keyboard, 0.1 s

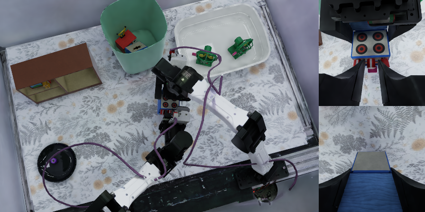R 37 1232 328, -12 97 23, 99 13 -4, 72. L 37 1222 263, 0 34 94, 98 19 -7, 24. Camera 1387, 0 97 23, 100 0 0

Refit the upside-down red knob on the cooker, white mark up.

R> a1 s1 x41 L> d3 f1 s2 i1 j4 z22
